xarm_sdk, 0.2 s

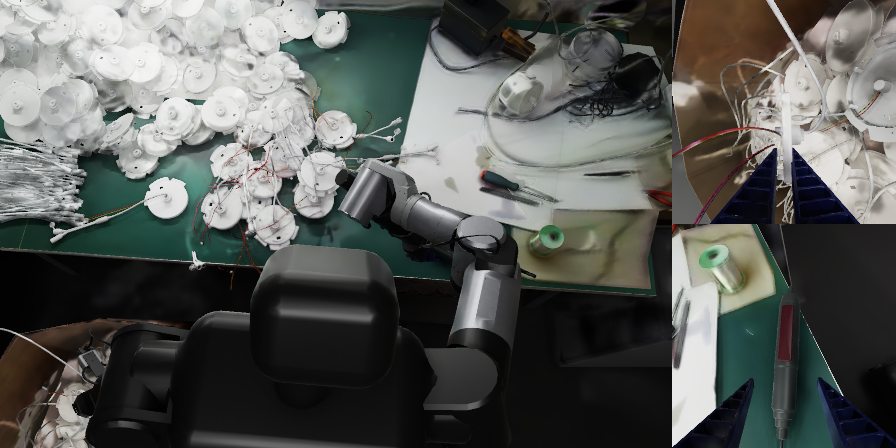R 357 -267 87, -13 -71 -69, -93 33 -16, 62. L -42 544 -139, -19 62 -76, 49 -61 -62, 15. Camera -39 -38 1320, 33 1 -94, 7 -100 1
right.set_servo_cartesian([356.8, -266.7, 87.4, -166.7, -44.7, -119.1])
right.set_gripper_position(508)
left.set_servo_cartesian([-41.8, 544.3, -139.4, -140.8, -10.9, 30.3])
left.set_gripper_position(121)

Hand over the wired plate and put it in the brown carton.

right.set_servo_cartesian([354.3, -270.0, 86.4, -165.6, -45.0, -121.9])
right.set_gripper_position(514)
left.set_servo_cartesian([-48.2, 548.0, -167.6, -137.3, -10.0, 30.7])
left.set_gripper_position(0)
